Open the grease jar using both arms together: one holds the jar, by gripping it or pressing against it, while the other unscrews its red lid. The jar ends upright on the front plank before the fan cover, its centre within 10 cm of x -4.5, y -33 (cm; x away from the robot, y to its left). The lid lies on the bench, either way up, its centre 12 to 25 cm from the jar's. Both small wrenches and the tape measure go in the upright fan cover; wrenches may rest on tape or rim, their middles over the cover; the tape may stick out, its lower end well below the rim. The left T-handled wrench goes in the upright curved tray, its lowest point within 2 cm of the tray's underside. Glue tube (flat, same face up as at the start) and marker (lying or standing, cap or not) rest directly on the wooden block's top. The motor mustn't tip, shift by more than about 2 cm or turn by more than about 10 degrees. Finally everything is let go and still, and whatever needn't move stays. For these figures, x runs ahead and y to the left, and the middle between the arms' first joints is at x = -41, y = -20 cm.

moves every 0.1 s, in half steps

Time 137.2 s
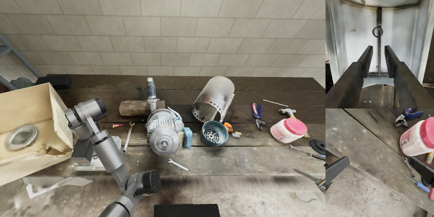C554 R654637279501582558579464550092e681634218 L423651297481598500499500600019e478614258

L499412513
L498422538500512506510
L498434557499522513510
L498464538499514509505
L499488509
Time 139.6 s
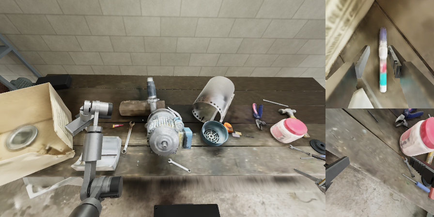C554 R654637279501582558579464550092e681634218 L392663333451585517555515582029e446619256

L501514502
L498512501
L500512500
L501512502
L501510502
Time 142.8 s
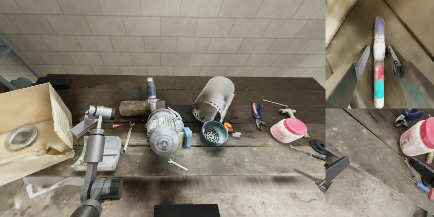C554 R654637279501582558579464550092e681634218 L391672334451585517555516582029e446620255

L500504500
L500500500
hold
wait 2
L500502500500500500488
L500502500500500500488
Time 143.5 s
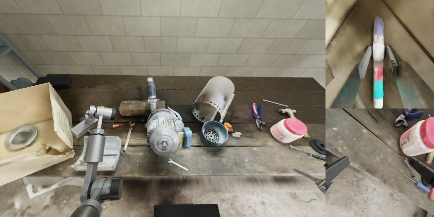C554 R654637279501582558579464550092e681634218 L391672335451585517555516582021e446620255

L500500500500500500493
hold
hold
hold
L500500500500500500483
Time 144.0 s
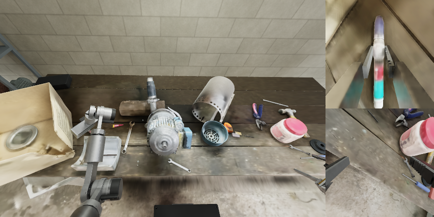C554 R654637279501582558579464550092e681634218 L391672334451585517555516582017e446620255

L500500500500500500483
L500500500500500500485
L500500500500500500485
L500500500500500500485
L503474501
L505448502
L524428516501514497490
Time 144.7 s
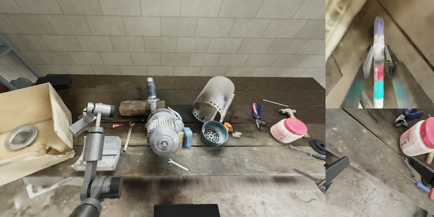C554 R654637279501582558579464550092e681634218 L392665335451586518557515581017e446619257

L541418526502526495490
L552418530503530492490
L555420533503532492490
L557420532503532492490
L557420532503530492490
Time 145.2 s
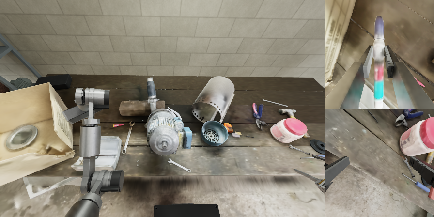C554 R654637279501582558579464550092e681634218 L406644343464588532578510562017e448614261

L533454521503518497490
L509486507
hold
hold
L511504511499506498490e501496502
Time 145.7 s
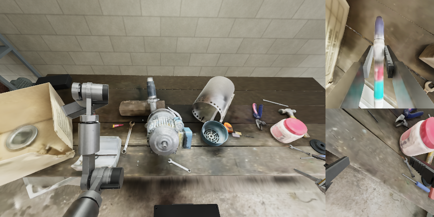C554 R654637279501582558579464550092e681634218 L409640345467588535582508557017e448611263

L542510537498524496490e500492506
L581520568500544494490e500486511
L615526586502560488490e500480515
L639528587503568486490e499474518
L650524578505566485490e499472518
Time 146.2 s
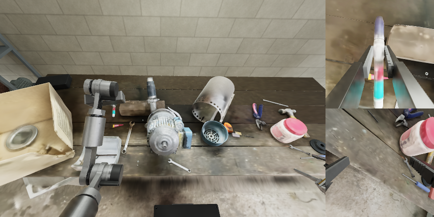C554 R654637279501582558579464550092e681634218 L437646363495589545599500512017e448607266

L646518562506560482490e499472518
L627512548508550483490e500476515
L596506533507536486490e500482511
L557502517505522491490e500488506
L522498506503508497490e499496503
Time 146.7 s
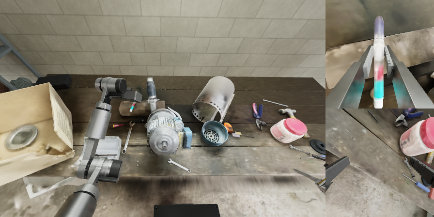C554 R654637279501582558579464550092e681634218 L462649372521586547597489477017e448602269

L504500500
hold
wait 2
L503512503
L508522503
L510522502
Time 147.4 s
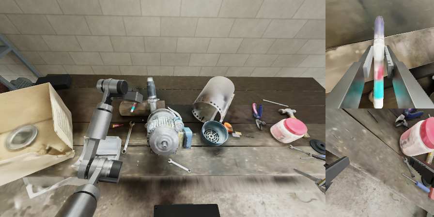C554 R654637279501582558579464550092e681634218 L463651373521586547597489477017e448603269

L505518502
L501514502
L500508500498498501514
L502502499498500501513
L502500499500500500509
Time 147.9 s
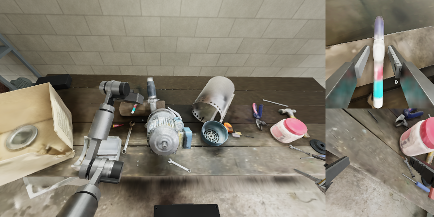C554 R654637279501582558579464550092e681634218 L463654373520586547597489477029e449603269

hold
hold
hold
L497474497
L493446494
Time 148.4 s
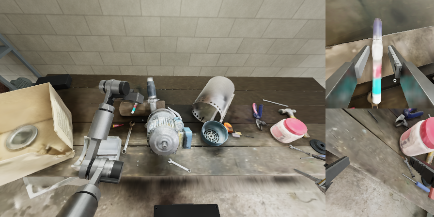C554 R654637279501582558579464550092e681634218 L463650373520586546597490477029e448602269

L473434472494512507500
L453434450489524515500
L440434441488526518500
L439438437487526516500
L463466464493514509500
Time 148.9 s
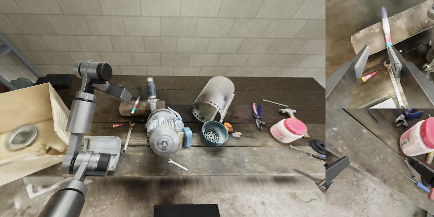C554 R654637279501582558579464550092e681634218 L451634360517592535591498459029e440595271

L490490491
hold
hold
hold
L500506500499504503500e501500502
L501522493496514510500e505498502
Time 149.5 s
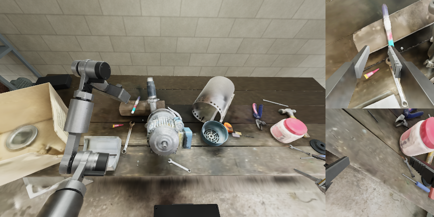C554 R654637279501582558579464550092e681634218 L450635359516593533590500456029e440594271

L500542485491526519500e509496505
L494560476484538529500e512492508
L487568469480546535500e515490509
L478568464477552538500e517490510
L468566459475556539500e519490509
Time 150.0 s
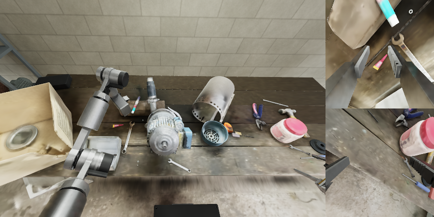C554 R654637279501582558579464550092e681634218 L447652351496599513562512423029e443592273

L459560459473556538500e519490509
L452550459472552536500e519488509
L450534465472548531500e518488507
L453522470474540526500e518490507
L463512479480528519500e513494505
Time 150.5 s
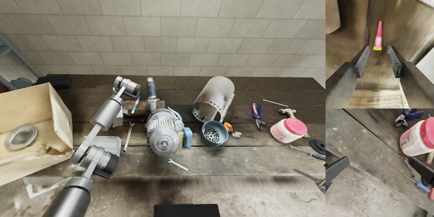C554 R654637279501582558579464550092e681634218 L434663341470595496521502402029e448589275

L477506488489516511500e505498502
L492502497497506503500e497504499
hold
hold
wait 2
L501506502501502502500
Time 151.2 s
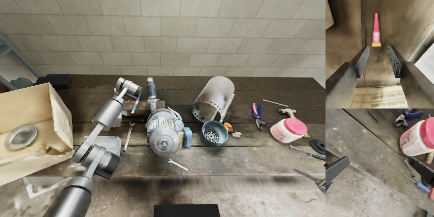C554 R654637279501582558579464550092e681634218 L433663341467594495515500401029e449589276

L501512502
L501514502
L501514502500502500500
L501512502
L501510502
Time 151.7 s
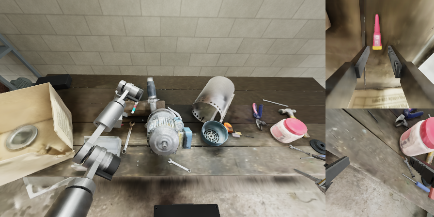C554 R654637279501582558579464550092e681634218 L433666341466594495514500401029e450590275

L501510502
L502508504500502500500
L501508502
L501506502
L503506501
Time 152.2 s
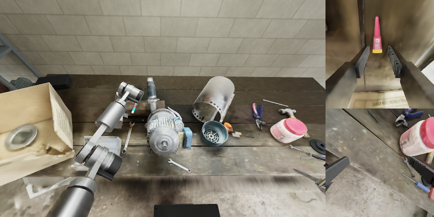C554 R654637279501582558579464550092e681634218 L433669341466594495514500401029e451589276

L503506501
L501504502500502500500
L501504502
L500506500
L500506500
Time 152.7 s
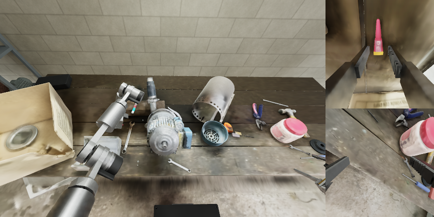C554 R654637279501582558579464550092e681634218 L433670342466594496513500401029e451589276

L499504503
L501504502
L501504502
L500504500500502500500
L500504500
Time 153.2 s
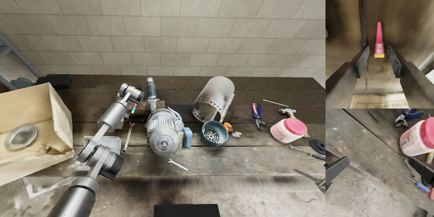C554 R654637279501582558579464550092e681634218 L434671342466594497512500401029e452589276

L501504502e512496502
hold
hold
hold
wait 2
L500502500
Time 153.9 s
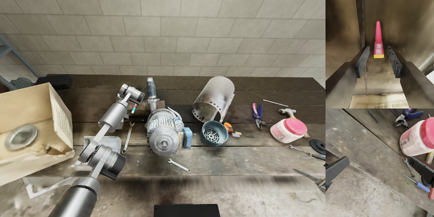C554 R654637279501582558579464550092e681634218 L433672342466594496512500401029e453589276

L500504500
L500504500
L500504500
L500506500
L502504499
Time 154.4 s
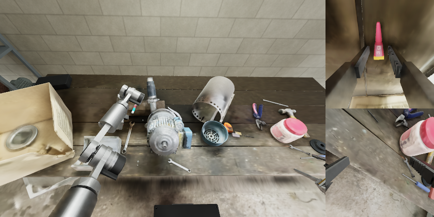C554 R654637279501582558579464550092e681634218 L433673342466594496512500401029e453589276

L500504500
L500504500e510490504
L500500500
L500500500
hold
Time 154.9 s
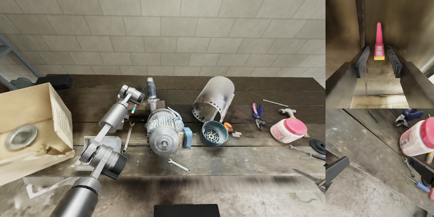C554 R654637279501582558579464550092e681634218 L433673342466594496512500401029e454589276

hold
L500500500500500500487
L500500500500500500487
L500500500500500500493
hold
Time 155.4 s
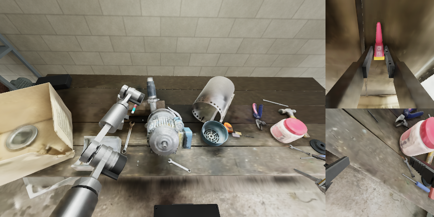C554 R654637279501582558579464550092e681634218 L433673342466594496512500401018e454589276

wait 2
L500500500500500500483
L500500500500500500483
L500500500500500500488
L500500500500500500489
L500500500500500500489
L500474500
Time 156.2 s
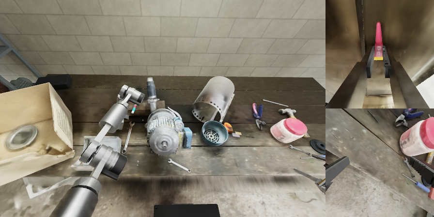C554 R654637279501582558579464550092e681634218 L434672342466594496511500401012e453590276

L500446500
L498420501500512500490
L498404501502526499490
L496398500502532499490
L497398497502532499490
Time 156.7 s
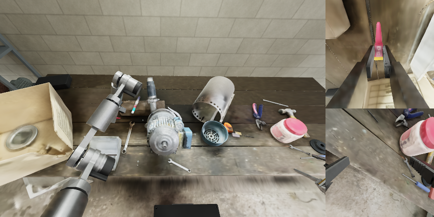C554 R654637279501582558579464550092e681634218 L434649343467594504492502400012e444591274

L497398499502532499490
L498398501502532499490
L498440501502518499490
L498484501
hold
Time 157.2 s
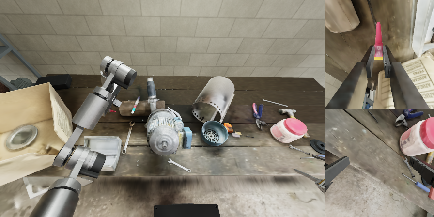C554 R654637279501582558579464550092e681634218 L434633343469594511475503403012e439587274

hold
L501502502500502500490e500500500
L507508512499512498490e501498502
L515516524498522496490e503496501
L519522535498532494490e505496502
L525528544498538494490e506496504
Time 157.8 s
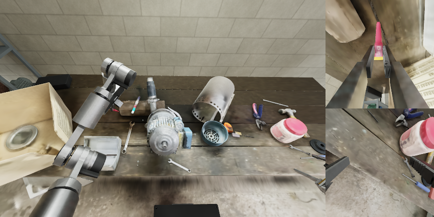C554 R654637279501582558579464550092e681634218 L437637348473595515457502410012e439587274

L532532550500544494490e506496504
L533532553502548495490e505496502
L532532554505548496490e505496502
L532530554506548498490e506496504
L528526551506546498490e508494503
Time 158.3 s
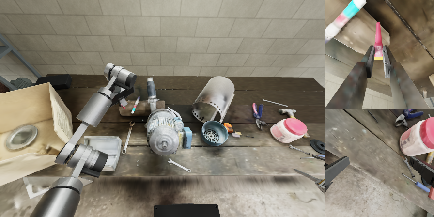C554 R654637279501582558579464550092e681634218 L445645362486595526422506438012e441586275

L527522547506542500490e508494503
L522518543508536499490e505496502
L518514533506530500490e503498501
L513510525505522502490e503498501
L507504517504512500490e500500500
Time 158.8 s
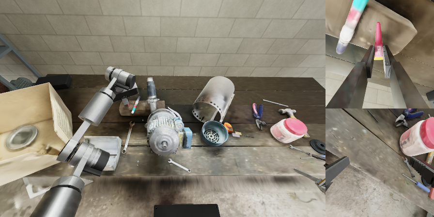C554 R654637279501582558579464550092e681634218 L449649371494594534408508462012e442584276

L502502506e499502498
hold
hold
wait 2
L500512500
L498524501501502502490
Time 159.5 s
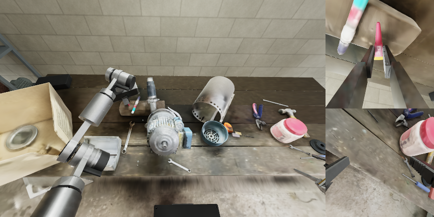C554 R654637279501582558579464550092e681634218 L450651372495594535407509463012e442585275

L498524501
L500518500
L500514500
L500508500500500500514
L500502500500500500513
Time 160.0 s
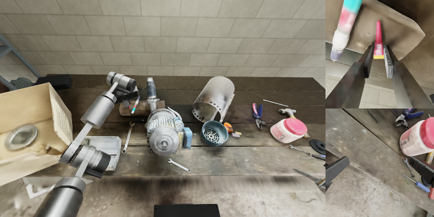C554 R654637279501582558579464550092e681634218 L450654372495593535407509463020e442587275

L500498500500500500508
hold
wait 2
L503474497
L506450493
L521434474503494488511
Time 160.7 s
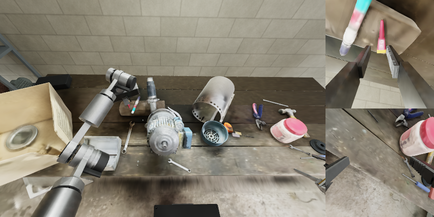C554 R654637279501582558579464550092e681634218 L452647370496593536408511463028e441587274

L536430452508486477511
L538438436509484475517
L546442433508484473512e474558465
L546444433508484473516e489554470
L546442435508484473511
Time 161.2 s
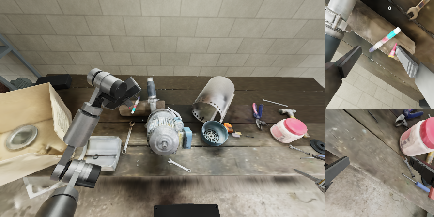C554 R654637279501582558579464550092e681634218 L464629355513589544420536452056e433600267

L548442434508486473516
L548440434508486473512
L550440433508484473517
L550440433510484472512
L549438436510486472516
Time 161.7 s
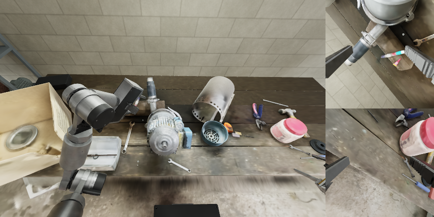C554 R654637279501582558579464550092e681634218 L477613337528579554440559446084e435609262

L549438436508486473511
L529466462505492485505
L509492490
hold
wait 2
R500498504e498500505
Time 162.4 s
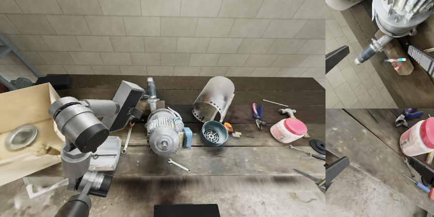C554 R654637280501582558579464550092e681634219 L482607330533574558449566445092e439611262

R498496516499500503500e493500509
R497496529500498504500e487502516
R500494546499496509500e482504519
R499494559498496512500e475502528
R498494568498496512500e470500537
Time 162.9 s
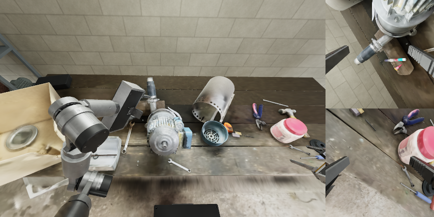C554 R654636291494582556580470552092e676634224 L482607330533575558449566445092e439611262

R495496576498492512500e465500541
R494502583498490512500e460496545
R489506587497488512500e456494549
R484512589494486511500e454488554
R475518589494484511500e452484555
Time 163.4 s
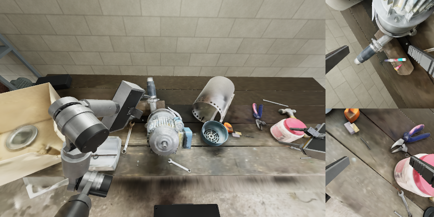C554 R651638313479583552576480562092e666632237 L482607330533575558449566445092e439611262

R465524586496480510500e448482552
R454530580495476509500e446478553
R442536574492472508500e446474553
R432536566493470505500e447470550
R422536557494468502500e448468546
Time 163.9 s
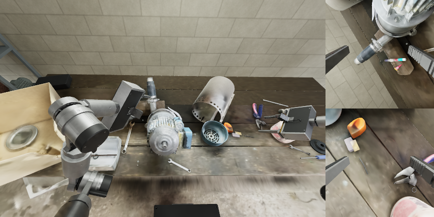C554 R637647333463584539559488580092e652626250 L482607330533575558449566445092e439611262

R415536547494466500500e451466543
R412536533496464500500e454466539
R412532524497464499500e455468532
R416528516497466499500e460468530
R421522509497468499500e465470526
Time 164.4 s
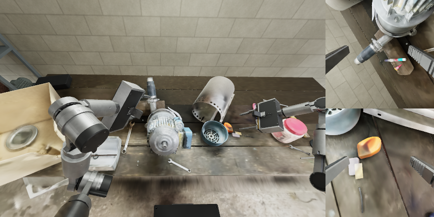C554 R615656340453585523530491595092e641617259 L482607330533575558449566445092e439611262

R432520503497472499500e469474520
R444514500499478498500e476480515
R458510498499484498500e482486510
R478506499499490498500e489492505
R493502499e496498502
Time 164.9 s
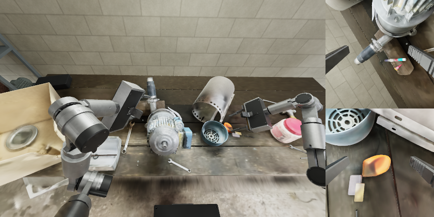C554 R604659339451586514514492599092e636613262 L482607330533575558449566445092e439611262

hold
hold
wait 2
R500510496501498502486
R501522493501498502486
R503528492500498500493
